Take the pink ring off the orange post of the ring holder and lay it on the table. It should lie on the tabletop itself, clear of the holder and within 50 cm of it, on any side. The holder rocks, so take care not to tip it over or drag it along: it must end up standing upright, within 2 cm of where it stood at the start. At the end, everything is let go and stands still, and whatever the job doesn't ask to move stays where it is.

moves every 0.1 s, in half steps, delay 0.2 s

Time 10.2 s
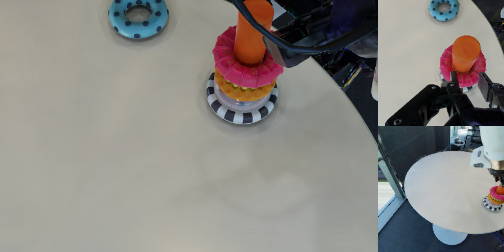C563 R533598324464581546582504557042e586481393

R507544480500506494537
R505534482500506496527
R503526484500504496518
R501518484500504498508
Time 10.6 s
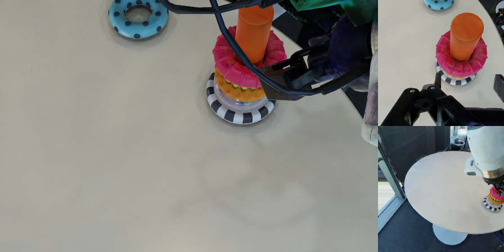C563 R535605323467581548583501555079e582484388

R498516488
R496516490
R496520492
R494518492
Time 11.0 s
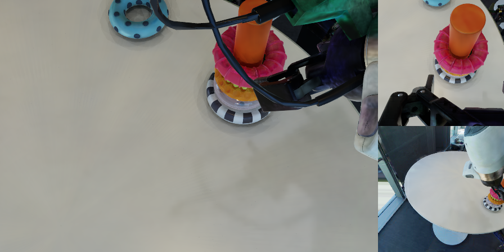C563 R535608322468581549584500554088e581485386

R494514494
R494510494
R494506494
R494504494
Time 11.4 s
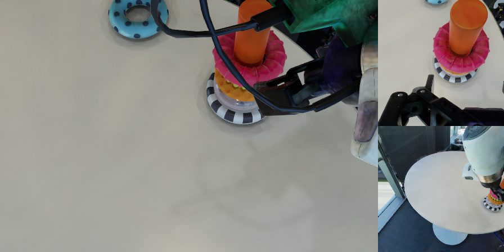C563 R535609322469581549584500554088e580485385

R494504494
R494504494
R496502494
R498502494
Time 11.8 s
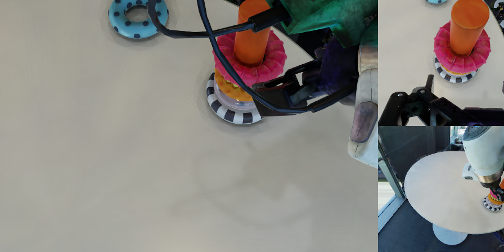C563 R534610322469582548584500554088e580485385

R500500494
hold
hold
hold
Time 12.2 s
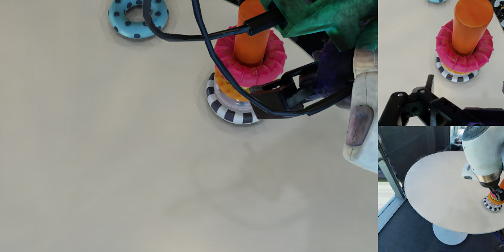C563 R534610321469582548584500554088e579485385

hold
R500498504
R500498504
R500498504
R500498504
R502498504
R493516516
R489532528
R489534528
R489542528
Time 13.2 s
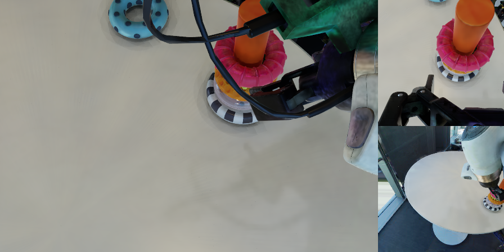C563 R533611322469581549584500554088e579486384

R491542526
R491540524
R491536522
R491532518
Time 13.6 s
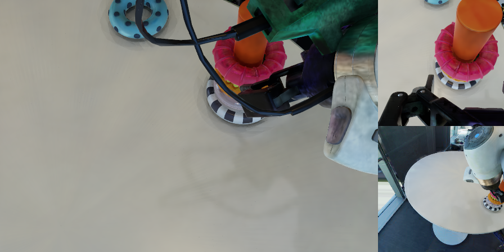C563 R532616326468581550584500554088e578486383

R493524514
R496522512
R496522512
R495524514
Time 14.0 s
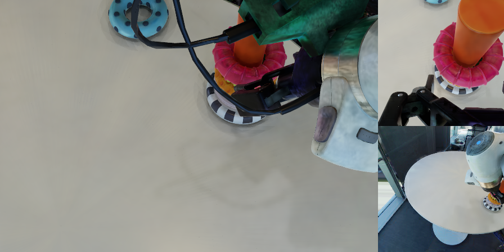C563 R531619327468581550584500554088e577487383

R493524514
R496520512
R498516510
R500512506
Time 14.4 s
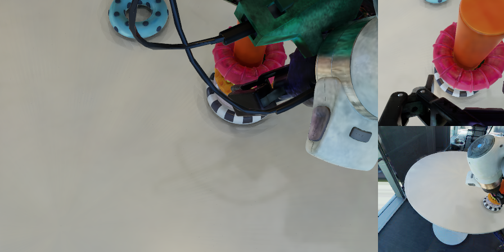C563 R530621329468581550584500554088e576487382

R500510506
R500508504
R500508506
R500508506
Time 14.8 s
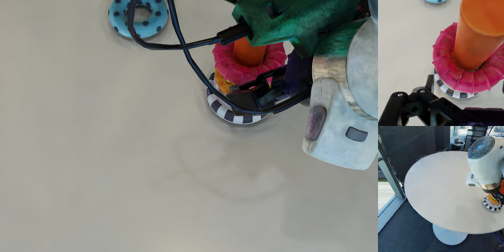C563 R530621329468581550584500554088e576487382

R502504504
hold
R504496500
R502494498
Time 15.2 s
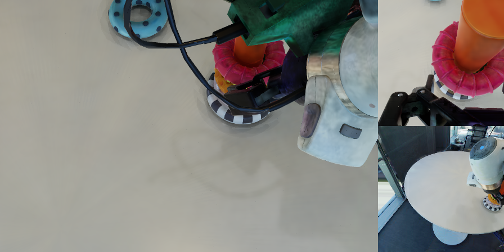C563 R529623330469582549585500553088e576487383

R500494500
R500494502
R498494502
R500496502
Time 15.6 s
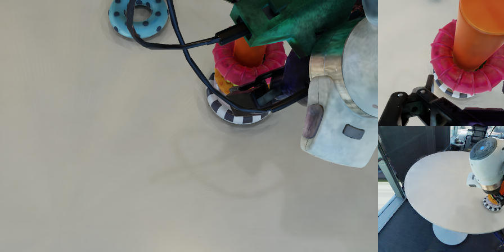C563 R530623329469582548584500554088e576487383

R500496502
hold
hold
hold
hold
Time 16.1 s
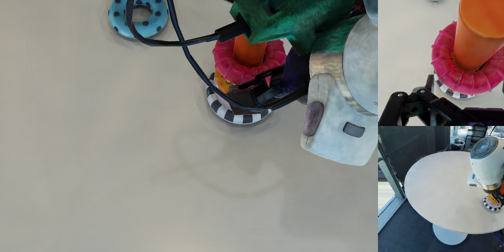C563 R530622329469582548584501554088e576487383

hold
R500500500500500498460
R500500500500500498460
R500500500500500498460
R500500500500500498460
R500500500500500498460
